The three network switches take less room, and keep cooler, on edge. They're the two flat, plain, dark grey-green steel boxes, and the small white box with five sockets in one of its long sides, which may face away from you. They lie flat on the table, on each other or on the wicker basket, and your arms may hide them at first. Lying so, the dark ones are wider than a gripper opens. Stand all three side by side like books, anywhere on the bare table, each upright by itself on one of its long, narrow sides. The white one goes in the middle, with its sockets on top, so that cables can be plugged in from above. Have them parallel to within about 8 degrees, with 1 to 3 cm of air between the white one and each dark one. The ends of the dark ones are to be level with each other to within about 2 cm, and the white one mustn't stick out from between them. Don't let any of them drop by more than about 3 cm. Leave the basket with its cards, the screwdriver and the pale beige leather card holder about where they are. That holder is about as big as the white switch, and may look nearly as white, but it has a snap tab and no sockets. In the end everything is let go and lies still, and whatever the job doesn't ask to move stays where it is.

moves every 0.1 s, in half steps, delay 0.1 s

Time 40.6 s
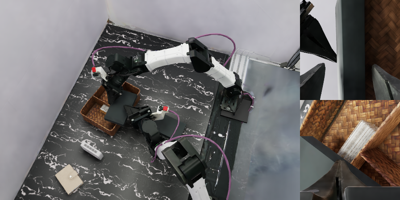C563 R449761384435561456489550586000 L473765379459514590518598493056

R525540484500498482500
R525540484500496482500
R525540484500496482500
R522536487500496484500
R518532488499498486500
R507524492500498490500
R498516498501498494500
R490514502501500496500
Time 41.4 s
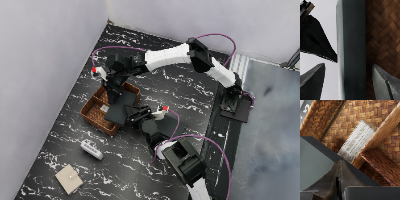C563 R449761384435562456490550586000 L472765379459514590518598493056

R481514508
R474520512
R469526515502500498500
R474526514
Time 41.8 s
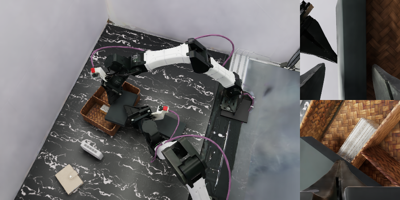C563 R449762383437564456491550586000 L472765379459514590518598493056

R481522514502500500500
R490524510503500497500
R497530507
R503536505503500493500
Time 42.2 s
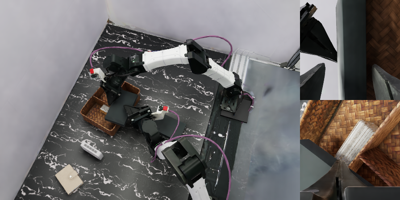C563 R448763383438565456492550586000 L472765379459514590518598493056

R509544502502498489500
R513546501503498487500
R518548498503498487500
R522550497503498487500
R527552494503498485500
R531552493503498485500
R535550492502498483500
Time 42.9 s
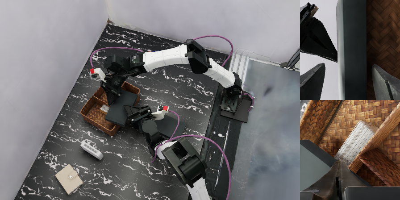C563 R448763383436563456491550586000 L472765379459514590518598493056

R535552492502498481500
R533552493502498481500
R529552494502498481500
R529552494502498481500
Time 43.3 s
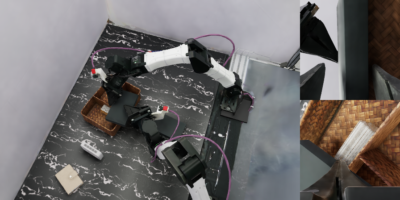C563 R449763383436563456490550586000 L472764379459514590518598493056

R529552494504498479500
R529552494504498479500
R529552494504498479500
R529552494504498479500
R529552494502498479500
R529552494504498479500
R531552493504498479500
R533552493504498479500
R539552491502498479500
R543554489502498479500
R545554488502498479500
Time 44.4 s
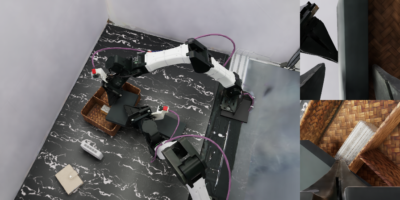C563 R450763383435562456490550586000 L473765379459514590518598493056

R541556489504498479500
R537556490504498479500
R533556493501498477500
R533556493501498477500
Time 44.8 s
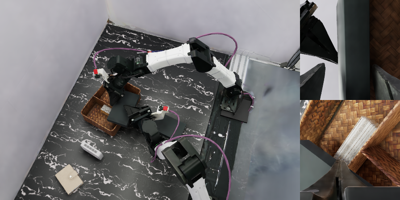C563 R451763383435562457490550586000 L473765379459514590518598493056

R533556493501498477500
R533556491501498477500
R533556491501498477500
R533556493501498477500
R533556493501498477500
R527550494502498479500 L500496500500500500488
R521542495500498484500 L500494500500500500488
R510522498500498490500 L500490500500500500477
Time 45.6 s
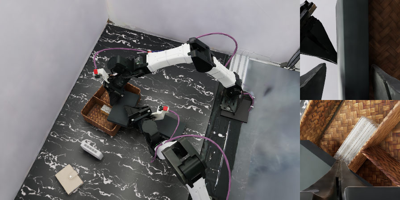C563 R451763383435562457490550586000 L473765379460515590519598493049

R498502500499500496500 L500480500502500502484
R495472505496500501500 L500476500504500501488
R492444510495500507500 L498468500505500505500
R508430529495496507500 L498470500505500503468
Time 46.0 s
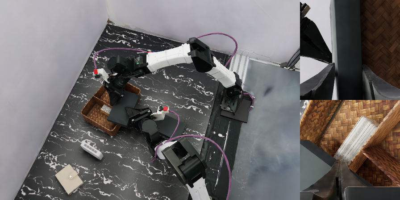C563 R451763383435563457490550586000 L473766379460516590520598491031

R521416549496494511500 L498470500505500503469
R521416549497494513500 L498472500505498503471
R533424565499492515500 L498474498504498501471
R532438579504492518500 L498474498504498501472
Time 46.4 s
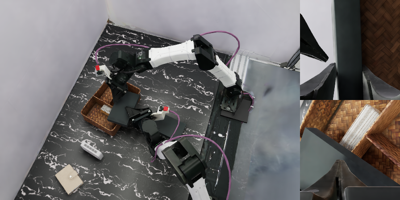C563 R456756386437562453488552585000 L473766379460516590519598491029

R536454590506490517500 L496474499
R523460579508492517500 L498476498
R521458579508492519500 L500494498501500496477
R525456576511490520500 L500494500501500496477
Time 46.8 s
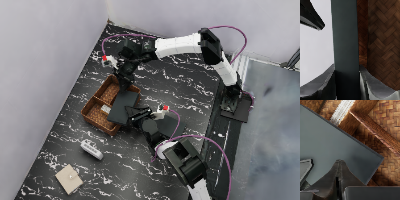C563 R463754395439563453487551585000 L473763379460514590518598493024

R535456586511488520500 L500492500501500496477
R527456576509490521500 L500492500
R528456582511490520500 L497486503498500492490
R532460581510488518500 L495478503495500489490
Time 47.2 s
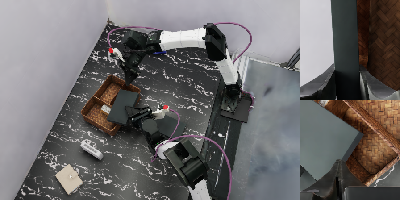C563 R470752406439563452482548586000 L473763379460515590520598493024

R539462586512486518500 L493470504495500485490
R530466573510488516500 L493472504497502486490
R545468564512486518500 L487454505496500480490
R558470549514482519500 L483436506492502473490
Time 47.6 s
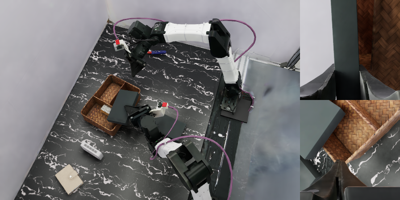C563 R476750414440564451479546586000 L473761379460522589528595489024

R551472538514482517500 L483434508494502475490
R552472511514480519500 L485426507494504473490
R550478493517480521500 L490430508494504471490
R556490475518478518500 L494440511491508467490
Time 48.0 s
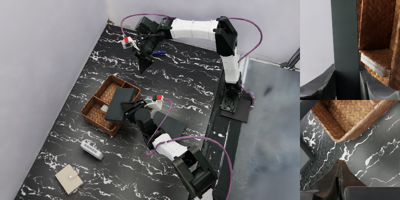C563 R488750416443565450470541586000 L469753379462533586543589485024

R552490468519478520500 L494442510493508467490
R542488460522478524500 L495442507493508467490
R543496454521478522500 L495444507493508467490
R521496473519484522500 L500454508496508474490
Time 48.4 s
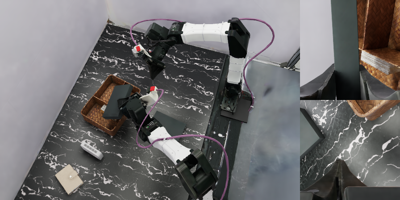C563 R499751408448567447461537584000 L467747380467543584556580481024

R516498478522486524500 L498462511494508475490
R514504481522488524500 L498480511492508471490
R526514470523486522500 L493484514488508466490
R514502479521488522500 L491496516492508473490
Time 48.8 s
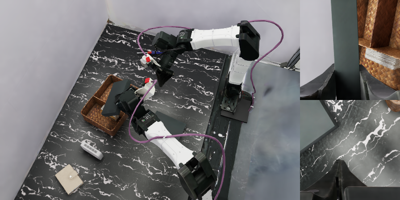C563 R510754398452568445451531581000 L465735380473549583566572479024

R510502479522488524500 L492514508492504471490
R510508479522490524500 L497526503491502469490
R522518471523488522500 L493522504493500467490
R509510477519490520500 L490514508496500474490
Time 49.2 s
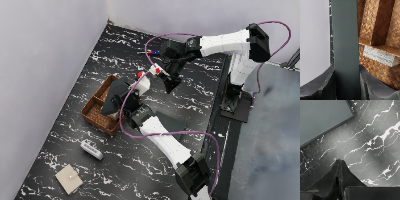C563 R518757392455570445444525579000 L464733380477555580574564478024

R504508479519492522500 L488514501501496477490
R503512477519492522500 L487518495503490477490
R515524466519490522500 L484522493505486476490
R505514474517492521500 L483518498506488482490
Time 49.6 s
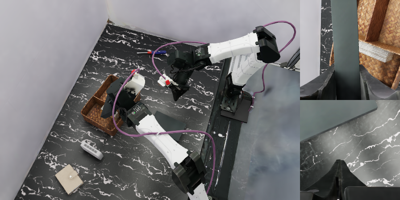C563 R528762383459573446435517574000 L462734377477559578583554484024

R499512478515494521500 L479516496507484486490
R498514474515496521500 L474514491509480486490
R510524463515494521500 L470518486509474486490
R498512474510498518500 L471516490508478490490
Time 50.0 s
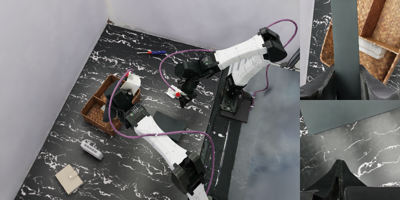C563 R535767378461575447428511569000 L461735375476560577588547491024

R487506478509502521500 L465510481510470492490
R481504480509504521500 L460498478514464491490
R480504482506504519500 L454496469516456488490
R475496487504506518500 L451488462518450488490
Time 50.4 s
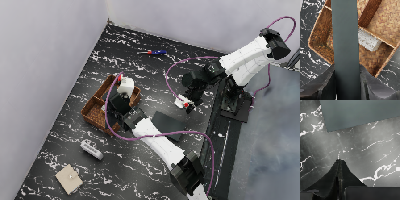C563 R541772372463577449424506564000 L458741371470563572592538505024

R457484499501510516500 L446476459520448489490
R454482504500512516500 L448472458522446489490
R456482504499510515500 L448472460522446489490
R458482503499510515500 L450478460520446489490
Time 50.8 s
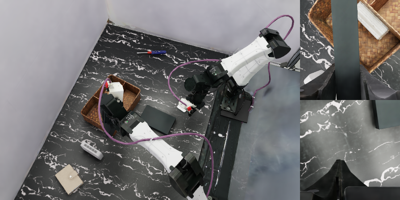C563 R542773371462578450423504564000 L452743362458565563591527533024

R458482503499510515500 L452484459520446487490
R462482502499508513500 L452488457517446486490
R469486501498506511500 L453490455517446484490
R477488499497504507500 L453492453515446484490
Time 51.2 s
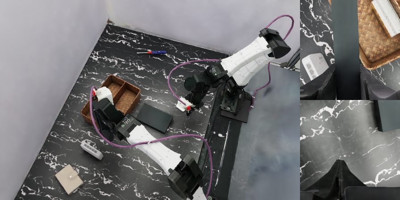C563 R539772371458577451425501566000 L446744356448566554581516557024

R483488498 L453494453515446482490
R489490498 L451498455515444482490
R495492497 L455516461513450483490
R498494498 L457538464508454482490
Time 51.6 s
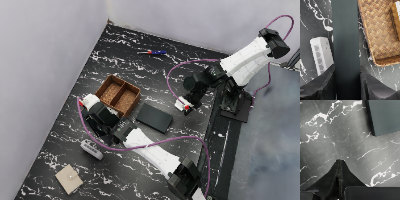C563 R537771371456575451426500567000 L442741349442567546566507574024

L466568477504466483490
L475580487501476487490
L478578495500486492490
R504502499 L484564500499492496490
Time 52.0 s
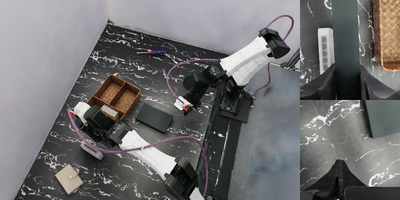C563 R537770371455575451426499567000 L439747344440571537552500585024

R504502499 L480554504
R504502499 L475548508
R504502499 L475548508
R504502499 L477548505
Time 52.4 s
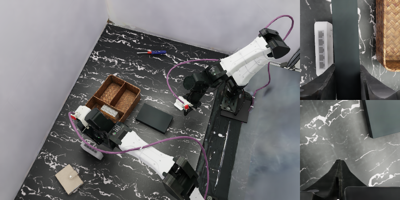C563 R537770371455575451426499567000 L440751344441572536551499586024

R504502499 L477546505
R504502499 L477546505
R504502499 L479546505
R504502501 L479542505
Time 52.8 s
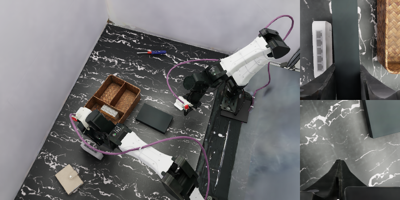C563 R537771371455575451426499567000 L440754344441572536551499586024

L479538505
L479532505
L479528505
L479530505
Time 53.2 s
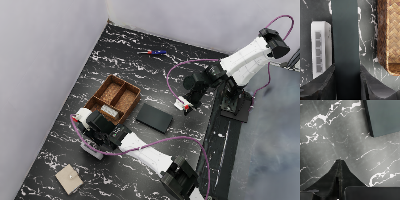C563 R537771371456575451426499567000 L439755344440572536551499586024

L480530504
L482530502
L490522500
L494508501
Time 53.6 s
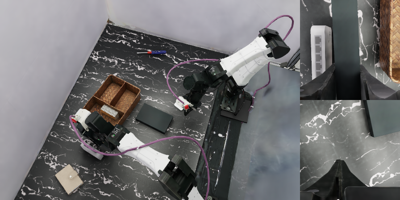C563 R537771371456575451426500567000 L437759344440572535550499586024

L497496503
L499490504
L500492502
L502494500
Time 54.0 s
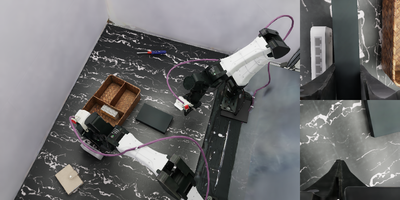C563 R537771371456575451426500567000 L437760344439571536550499587024

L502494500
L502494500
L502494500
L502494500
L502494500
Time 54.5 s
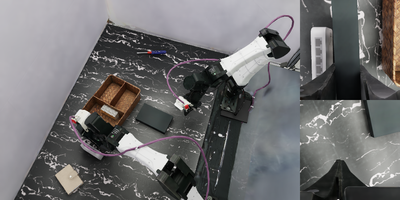C563 R537771371456575451426500567000 L437760344439571535550500586024

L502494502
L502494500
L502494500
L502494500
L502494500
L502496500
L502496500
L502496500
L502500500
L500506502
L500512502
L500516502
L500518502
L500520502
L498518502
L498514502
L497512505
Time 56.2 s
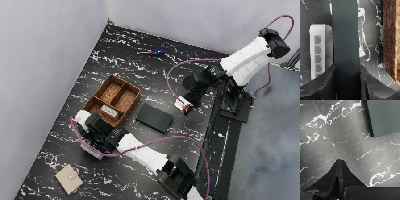C563 R537771371456575451426500567000 L437761344440572535551500586024

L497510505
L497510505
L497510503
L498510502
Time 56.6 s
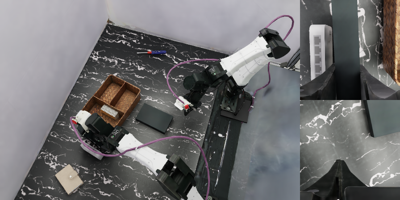C563 R537771371456575451426500567000 L437761344440572535550500586024

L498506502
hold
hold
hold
